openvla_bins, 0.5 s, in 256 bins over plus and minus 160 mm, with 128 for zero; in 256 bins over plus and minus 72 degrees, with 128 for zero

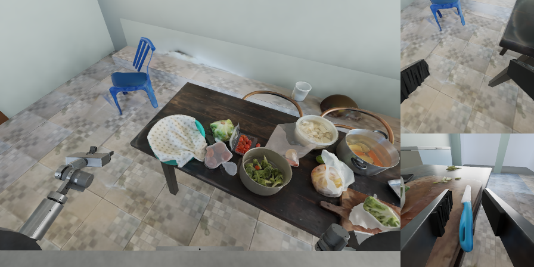R 736 482 709, 97 21 7, -12 77 -63, 36. L -529 104 1031, 1 -15 99, 100 3 -1, 96. Base. Camera 937, 0 -63 -77

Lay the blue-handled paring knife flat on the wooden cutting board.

128 131 131 128 128 128 96 128 130 131 128 128 128 255 128 128 128
